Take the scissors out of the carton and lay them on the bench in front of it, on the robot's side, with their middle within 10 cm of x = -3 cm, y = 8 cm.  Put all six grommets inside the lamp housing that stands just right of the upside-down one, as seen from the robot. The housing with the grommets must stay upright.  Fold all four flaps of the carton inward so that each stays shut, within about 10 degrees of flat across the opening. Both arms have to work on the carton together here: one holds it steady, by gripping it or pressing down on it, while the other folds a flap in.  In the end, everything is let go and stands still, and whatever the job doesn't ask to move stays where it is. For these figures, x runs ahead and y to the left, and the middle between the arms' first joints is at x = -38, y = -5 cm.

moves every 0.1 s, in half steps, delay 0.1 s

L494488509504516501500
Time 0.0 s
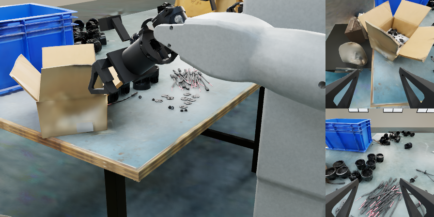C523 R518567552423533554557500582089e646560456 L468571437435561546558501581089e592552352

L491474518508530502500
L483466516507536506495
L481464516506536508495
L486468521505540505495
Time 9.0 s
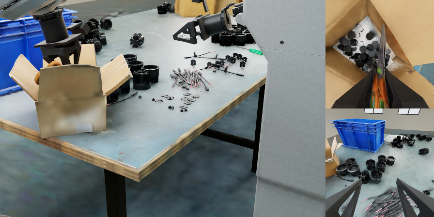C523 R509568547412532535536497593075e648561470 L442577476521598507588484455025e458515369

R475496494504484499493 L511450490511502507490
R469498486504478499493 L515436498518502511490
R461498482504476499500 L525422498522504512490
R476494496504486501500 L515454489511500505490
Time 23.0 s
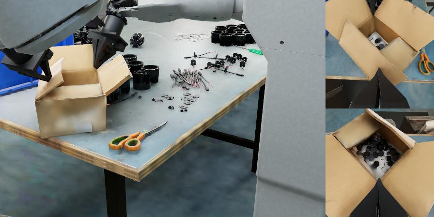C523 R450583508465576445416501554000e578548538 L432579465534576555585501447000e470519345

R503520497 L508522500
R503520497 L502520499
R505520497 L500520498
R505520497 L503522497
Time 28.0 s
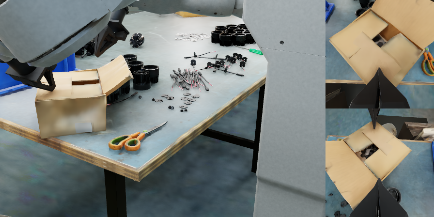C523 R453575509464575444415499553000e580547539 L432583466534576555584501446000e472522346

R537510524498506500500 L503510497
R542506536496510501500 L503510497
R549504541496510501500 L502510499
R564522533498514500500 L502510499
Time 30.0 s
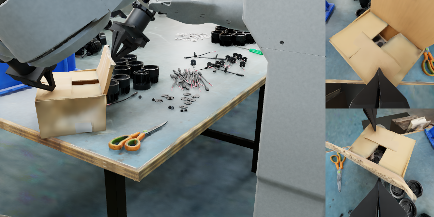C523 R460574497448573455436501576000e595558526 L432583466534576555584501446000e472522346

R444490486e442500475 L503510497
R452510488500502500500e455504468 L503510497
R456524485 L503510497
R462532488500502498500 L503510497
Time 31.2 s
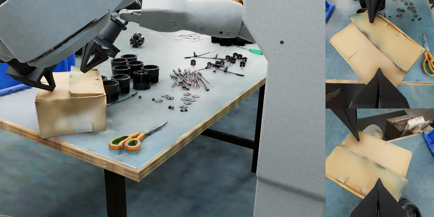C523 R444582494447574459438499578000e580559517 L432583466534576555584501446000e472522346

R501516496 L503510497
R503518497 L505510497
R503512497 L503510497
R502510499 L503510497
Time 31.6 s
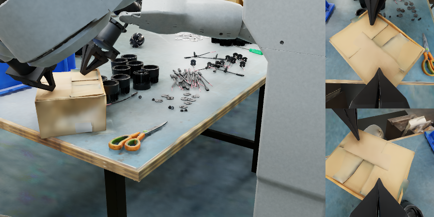C523 R444583493447574458437500578000e580559516 L432583466534576555584501446000e472522346

R502510499e499504487 L503510497
R502510500e499504487 L505510497
R502510499 L503510497
R502508500 L503510497
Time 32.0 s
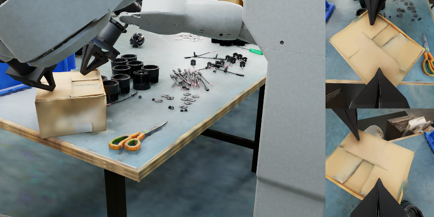C523 R444583493447573457437500578000e580559516 L432583466534576555584501446000e472522346

R502508500 L503510497
R500508500 L503510497
R511480505510490492514 L503478495
R520452509520478487507 L501446494
R535450517522470485507 L491430479
R531452547524476494500 L478430464
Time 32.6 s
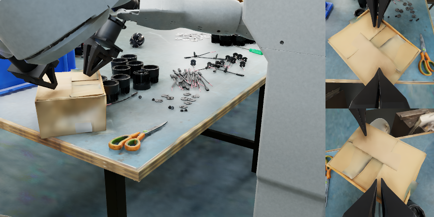C523 R450580489461581457426500567007e578556523 L434579464535577554584499446000e472520344

R519468546517488498500e500476548 L474448471
R532488537516486496500e511482538 L475454469
R554506524519478490500 L478448464
R547504512512480493500 L487458472
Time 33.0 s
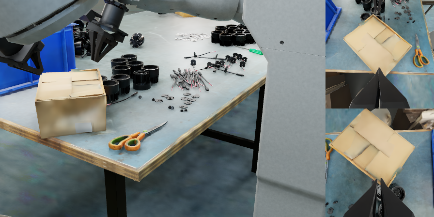C523 R454577498466587465421494561007e577550534 L429570458534577554585501447000e471515340

R539496541516484496508 L492478483
R547494549520478493508 L497486497
R537490534514484493505e512480532 L503490503
R533498533516484496505e514484526 L503490503
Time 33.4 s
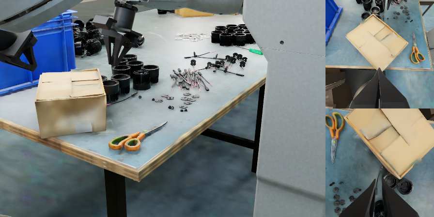C523 R465579503478593470412494548013e581545543 L426567455533577554585501447000e471512337

R544512528520476495500 L503490503
R559530521522470487506 L501494502
R550532538524474488500 L502496500
R538540539523474489506
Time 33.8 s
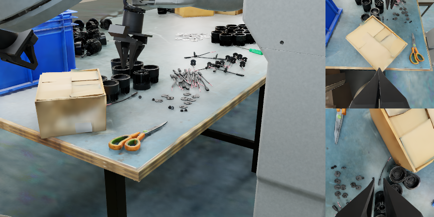C523 R474585507488597480405494532019e584542548 L427567455534577554585500447000e470512337

R529542532521474491505
R515526520514484493500e494474525
R515522514512488495505e490474524
R510518519514486495500
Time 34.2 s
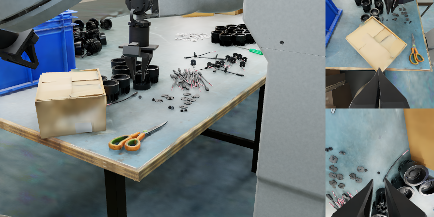C523 R481594511497600492401499516025e584538552 L427566455534577554585500447000e470512337

R510518519511488497500
R509518515509490496500
R507518506505494497500
R501514502e494488509
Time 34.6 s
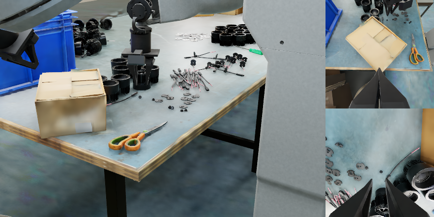C523 R483599514500600499400500509028e583536554 L427566455534577554585500447000e470512337

R498510500e493488511
R495504503
R494500507
R498504501
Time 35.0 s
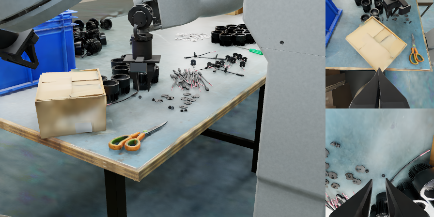C523 R484603514501600500400501507028e583535555 L427566455534577554585500447000e470512337

R499508498
R499506498
Re495492505
R500496498e496492507
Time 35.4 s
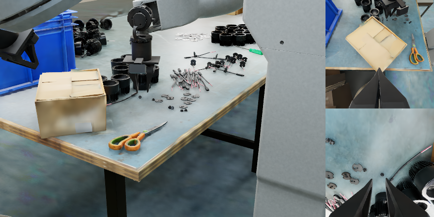C523 R483604516500600501400500508028e583535555 L427566455534577554585500447000e470512337

R500494498
R496492499
R496490499
R498496500
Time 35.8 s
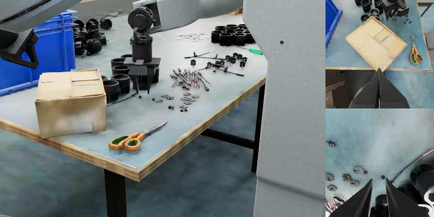C523 R483605515500600500400500507028e582535555 L427566455534577554585500447000e470512337

hold
hold
R493512502
R486526507
R488528507
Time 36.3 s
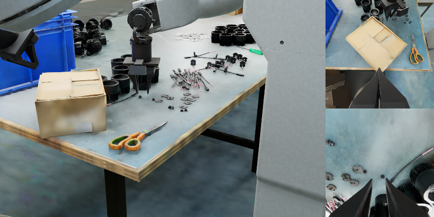C523 R482607517501600501400501508028e582535555 L427566455534577554585500447000e470512337

R495522497
R500512494
R501508496
R503506497500498500472
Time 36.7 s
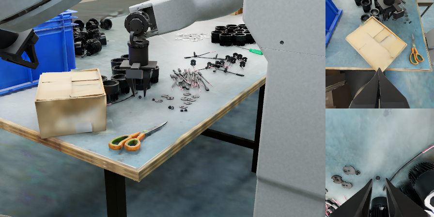C523 R481608517500600501400500508028e581535554 L427566455534577554585500447000e470512337

R502504499500498500472
R500502498500500500486
R500502498500500500494
R500504498500500500494
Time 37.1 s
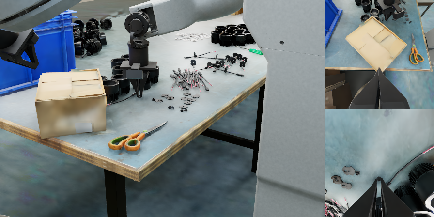C523 R481608517500600501400500508008e581535554 L427566455534577554585500447000e470512337

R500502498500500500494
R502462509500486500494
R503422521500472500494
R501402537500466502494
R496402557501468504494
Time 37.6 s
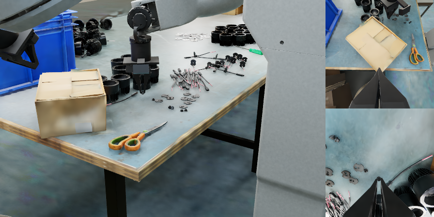C523 R483602515502600499400501493008e581532557 L427566455534577554585500447000e470512337

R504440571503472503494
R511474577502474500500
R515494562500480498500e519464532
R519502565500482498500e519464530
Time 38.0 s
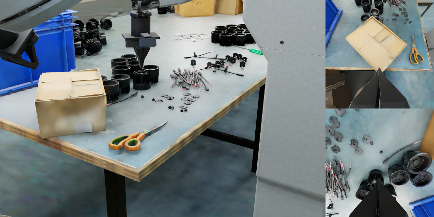C523 R482590528499600500404499473000e584524565 L427566455534577554585500447000e470512337

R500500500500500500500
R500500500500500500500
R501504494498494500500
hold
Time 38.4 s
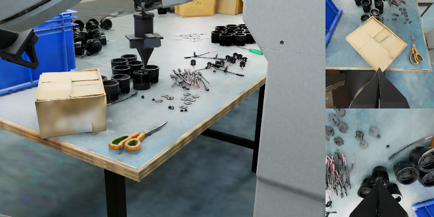C523 R484591532500600499405500468000e586521567 L427566455534577554585500447000e470512337

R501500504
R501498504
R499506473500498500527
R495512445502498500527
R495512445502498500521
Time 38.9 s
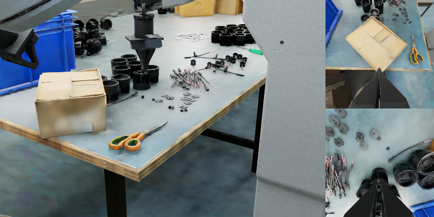C523 R484592530500600500405500468015e585522567 L427566455534577554585500447000e470512337

R492520442500494502506
R494528457
R499530465
R499526471
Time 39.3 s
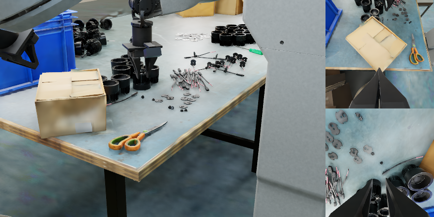C523 R484596519500600500406500465028e581525563 L427566455534577554585500447000e470512337

R496516483
R494514490
R497518497e492498498
R500520500e494498499
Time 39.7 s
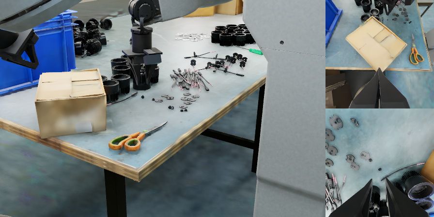C523 R483600517500600500406500465028e581527562 L427566455534577554585500447000e470512337

R500516502
R496508499
R496508499
R497512497
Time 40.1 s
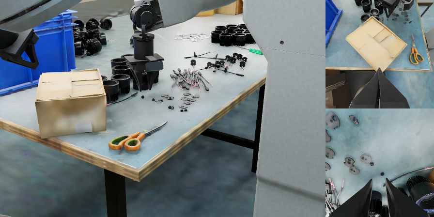C523 R485603517501600500406501465028e581527561 L427566455534577554585500447000e470512337

R496512499
R496504499
hold
hold
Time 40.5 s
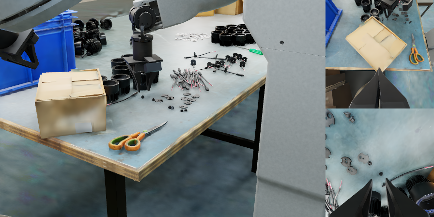C523 R484604517500600500406500466028e580527561 L427566455534577554585500447000e470512337

hold
R498510493
R496516491
R496516491
R498514491
R500510494
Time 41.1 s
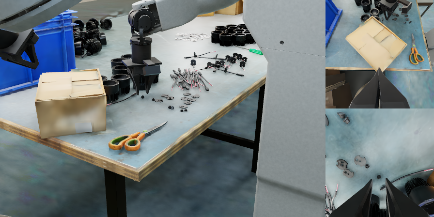C523 R483606516500600500406500466028e579528560 L427566455534577554585500447000e470512337

R500512498
R500514500
R500512500
R500508500
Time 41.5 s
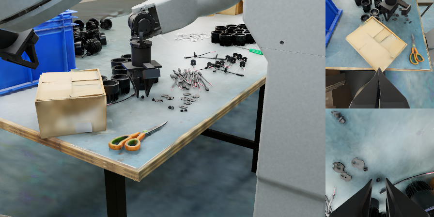C523 R483608515500600500406500466028e579529559 L427566455534577554585500447000e470512337

R498504500
R498502500502498500472
R500502500502498500472
R500500500500498500486
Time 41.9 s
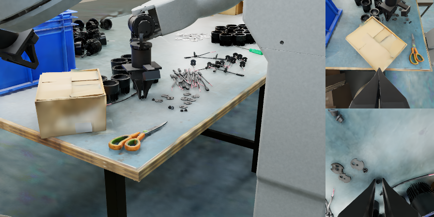C523 R483609516500600501406501466008e579530559 L427566455534577554585500447000e470512337

R499500498500498502494
R498500500500500500494
R500500500500500500494
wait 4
R501460511500494500494
R502420523500488500494
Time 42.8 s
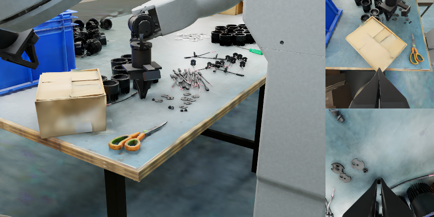C523 R483609515500600500407500464008e579529560 L427566455534577554584500447000e470512337

R503400538500486500494
R495402559501488502494
R504440573504488501493
R513474580502490499494
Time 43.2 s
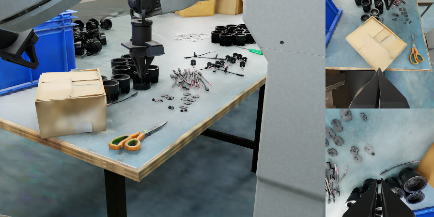C523 R482592521498600500411498454008e581522565 L427566455534577554584500447000e470512337

R516492566500492498494
R518500568500494498494
R512500575500492498494
R511500577502494499493
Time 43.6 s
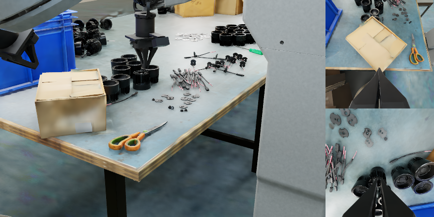C523 R485591533499600499415499448008e586517570 L427566455534577554584500447000e470512337

R512496575502494499494
R510496565502494499494
R508496556502496499493
R507496547500496500493
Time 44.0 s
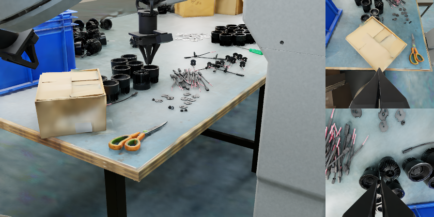C523 R487591545500600500418500443008e590514573 L427566455534577554584500447000e470512337

R507496539
R505498528
R503504519
R502506515
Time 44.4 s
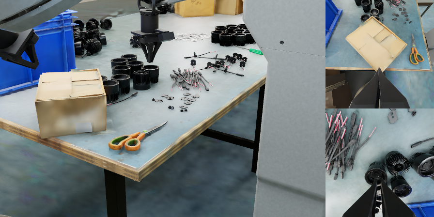C523 R488592551500600499419499442008e592513574 L427566455534577554584500447000e470512337

R504508516
R504510516
R502510515
R503510511
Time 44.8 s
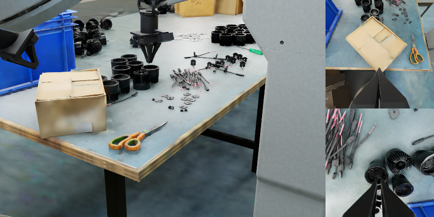C523 R487593553499600499418499442008e592513574 L427566455534577554584500447000e470512337

R502510507
R503506503
R505502505
R503500505
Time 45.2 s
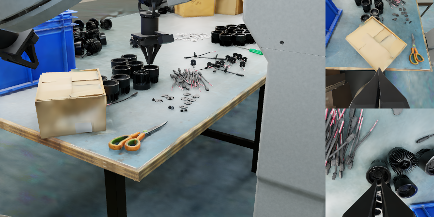C523 R488594554499600499418499442008e592513574 L427566455534577554584500447000e470512337

R503500505
R503500505
R503500505
hold
R501500502502500499514
R500500500502500499513
R500500500500500500511
hold
